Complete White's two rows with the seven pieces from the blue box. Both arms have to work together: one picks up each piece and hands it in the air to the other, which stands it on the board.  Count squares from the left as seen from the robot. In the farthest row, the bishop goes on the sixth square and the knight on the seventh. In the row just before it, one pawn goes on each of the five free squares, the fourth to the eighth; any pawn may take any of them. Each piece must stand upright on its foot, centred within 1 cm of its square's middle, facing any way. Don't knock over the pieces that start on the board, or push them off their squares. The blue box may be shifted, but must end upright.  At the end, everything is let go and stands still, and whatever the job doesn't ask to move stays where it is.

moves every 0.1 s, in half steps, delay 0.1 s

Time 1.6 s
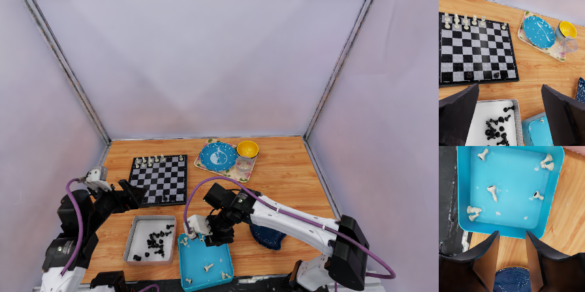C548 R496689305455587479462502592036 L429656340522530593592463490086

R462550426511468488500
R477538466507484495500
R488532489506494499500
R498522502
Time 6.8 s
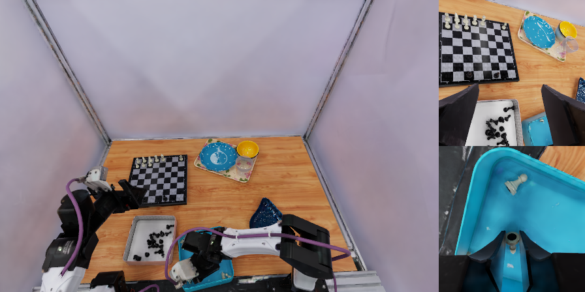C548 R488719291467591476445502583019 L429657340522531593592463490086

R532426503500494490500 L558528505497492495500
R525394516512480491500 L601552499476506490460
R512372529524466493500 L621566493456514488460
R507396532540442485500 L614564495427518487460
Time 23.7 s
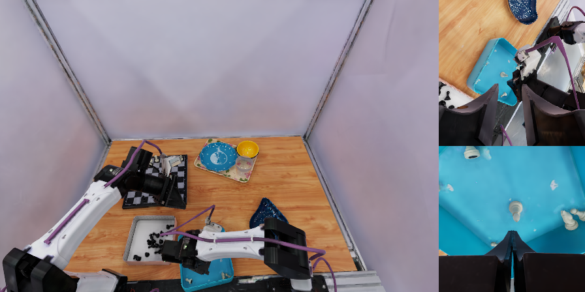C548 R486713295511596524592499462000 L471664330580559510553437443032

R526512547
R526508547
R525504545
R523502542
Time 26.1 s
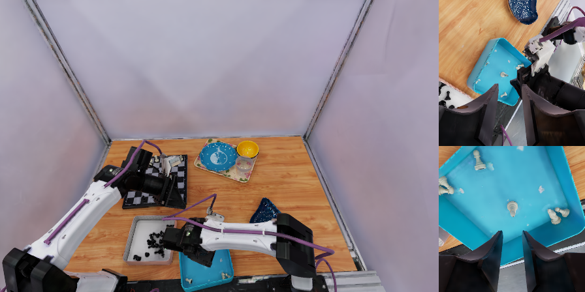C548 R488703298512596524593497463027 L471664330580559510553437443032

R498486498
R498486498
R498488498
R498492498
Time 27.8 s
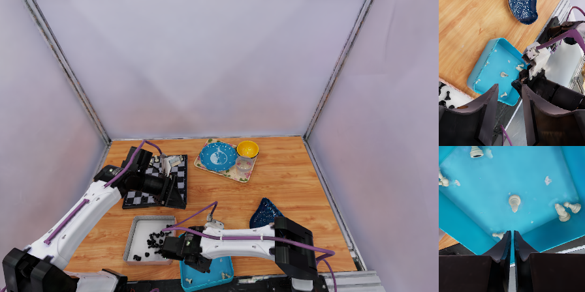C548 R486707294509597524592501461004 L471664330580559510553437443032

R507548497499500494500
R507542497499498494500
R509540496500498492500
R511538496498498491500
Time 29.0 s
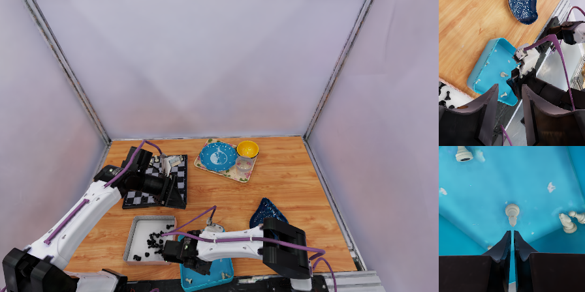C548 R487714294512597523592498461004 L471664330580559510553437443032

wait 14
R503496505
R503496507
R507496516
R511496525
R513494532
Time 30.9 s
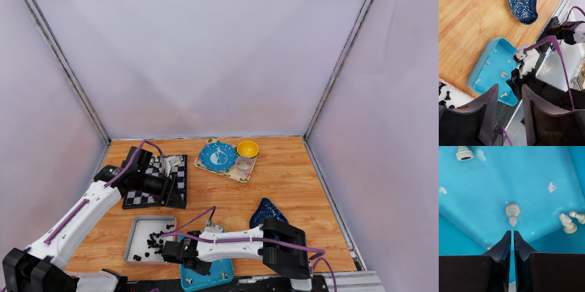C548 R487715294512596524592498462004 L471664330580559510553437443032

R514490538
R511488543501500504500
R507486543501498506500
R503492542500498508500
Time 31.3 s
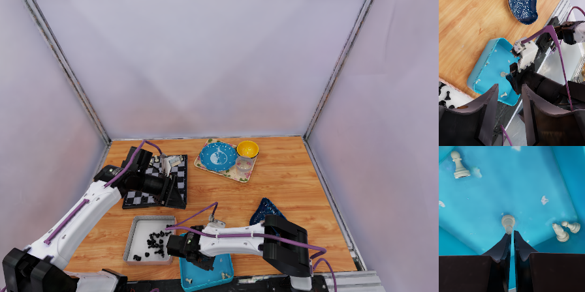C548 R490715298514596523592496462004 L471664330580559510553437443032

R501498541500500508500
R501504539500500508500
R500508537500500508500
R499510533503502507500
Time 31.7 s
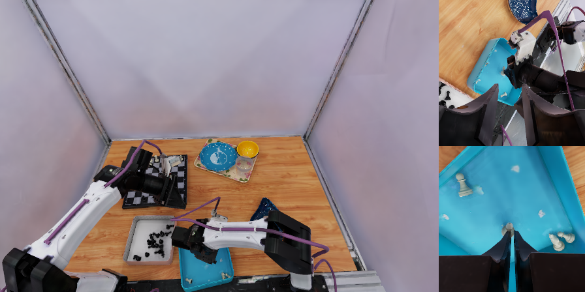C548 R492715302514596523593496462004 L471664330580559510553437443032

R500512527
R496512519
R494510515
R492508508
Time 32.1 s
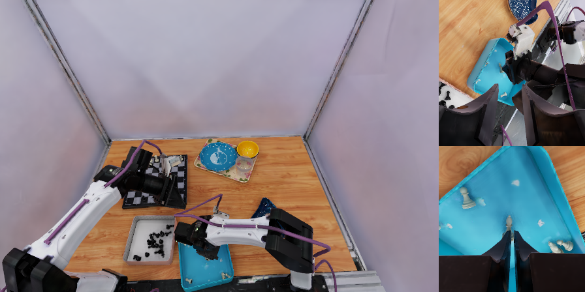C548 R493716306513596524593497462004 L471664330580559510553437443032

R492508508
R492506506
R492506506497502505500
R492506506
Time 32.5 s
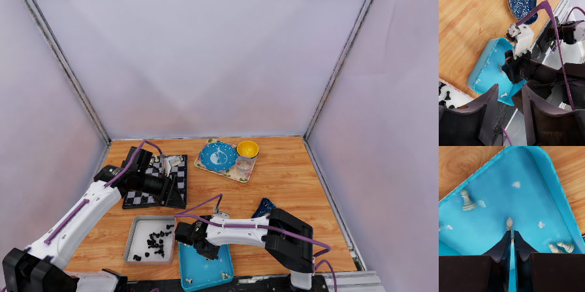C548 R493716306513596524593497462004 L471664330580559510553437443032

R492504506
R491504504
R492502500
R494502499
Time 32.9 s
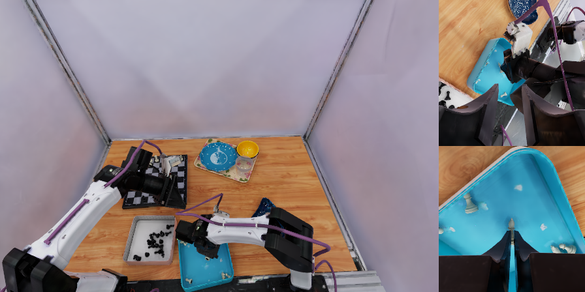C548 R493717307511596524592499462004 L471664330580559510553437443032

hold
hold
hold
hold
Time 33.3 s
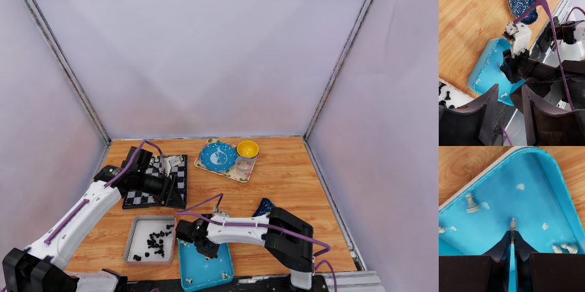C548 R493717307510597523592499462004 L471664330580559510553437443032

hold
R500498500500500498530
R500496500500500498530
R500496498502502498521
R498496498
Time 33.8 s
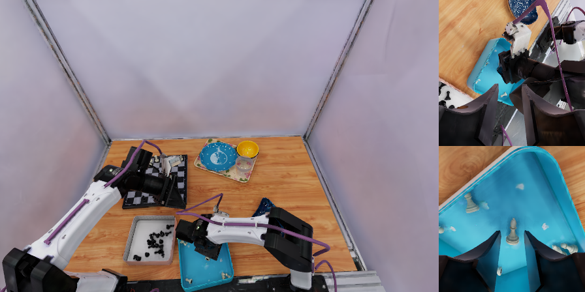C548 R493717307511597523592499462033 L471664330580559510553437443032

R496496491507506497500
R493498484512506494500
R490502479514508493500
R489504477516506493500
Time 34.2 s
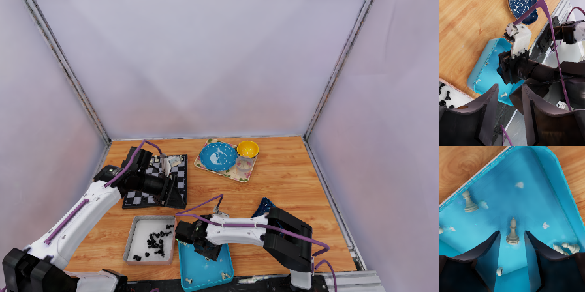C548 R492718305512597523592498460034 L471664330580559510553437443032

R490502490515506495500
R494500501515506497500
R498496508513506497500
R498496508511504498500
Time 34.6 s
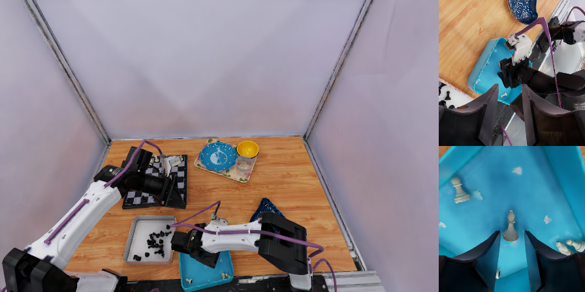C548 R491720302514596526591497460034 L471664330580559510553437443032

R498496508511504498500
R498496508511502498500
R498496508511502498500
R499496506509502498500
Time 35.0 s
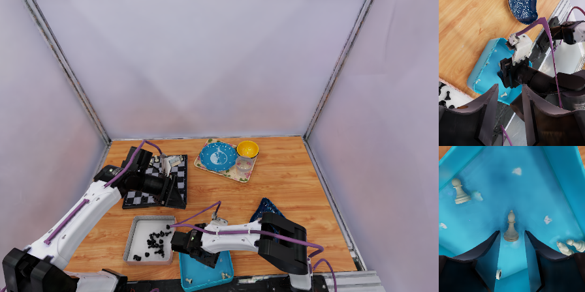C548 R491720302514596526591498459034 L471664330580559510553437443032

R499496506509502498500
R499496506509502498500
R499496506507502497500
R499496504
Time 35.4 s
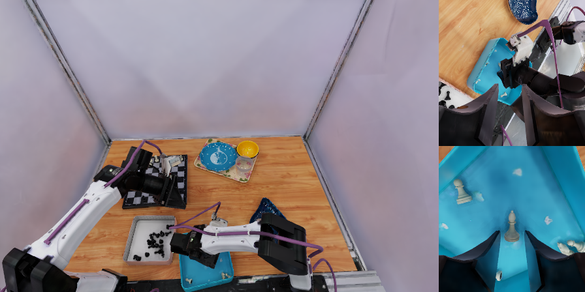C548 R491720303515595529591499458034 L471664330580559510553437443032

R500496502
R502496500
R500496498
R501498496
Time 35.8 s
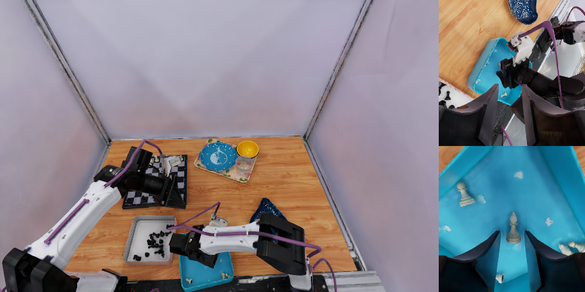C548 R491720303516594531591498458034 L471664330580559510553437443032

hold
hold
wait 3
R498498498498498502478
R500498498498500502478
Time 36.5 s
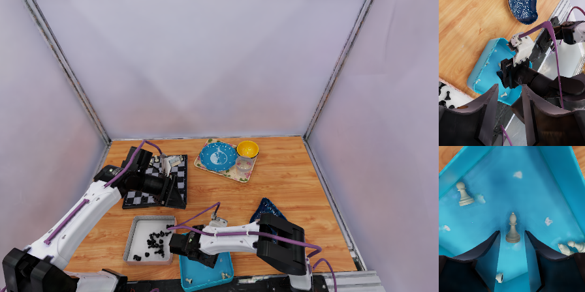C548 R491719303516594531591498458031 L471664330580559510553437443032

R498498498498500502484
R498498498498500502494
R498498498498500502494
R498498498498498502494
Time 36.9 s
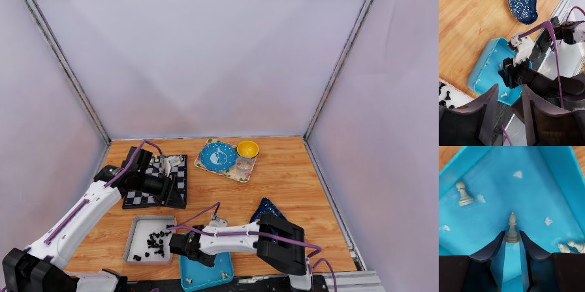C548 R491719303516594531591498458018 L471664330580559510553437443032

R507490497498500498504 L500504508502500498500
R513482497497500495500 L502508519507500497500
R515454497499498494500 L499534539500496502500
R512424501501498494500 L497562557492490506500
R491388510516488500500 L501586551469476528500
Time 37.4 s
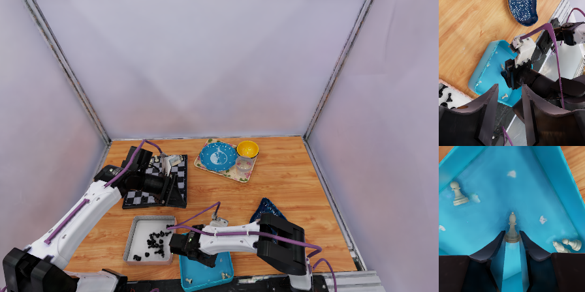C548 R493718303519594529590495458018 L472664331580559511553438443032

R479368520528478504500 L498596543448462548500
R475388527551456501500 L501576513436450563500
R478414532570440498500 L505546487431446570500
R484444535584430493500 L502528466430442574500
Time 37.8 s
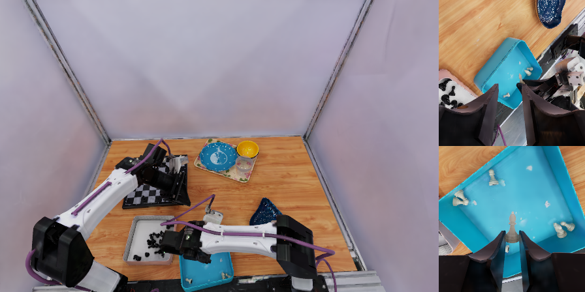C548 R487701303510591541595504468018 L473676337566575506572440464032

R476458542590428494500 L494524455424438579500
R477468548585432495500 L490530453422436581500
R472466551582438500500 L489532448420434582500
R472468549569450504500 L494540447425438577500
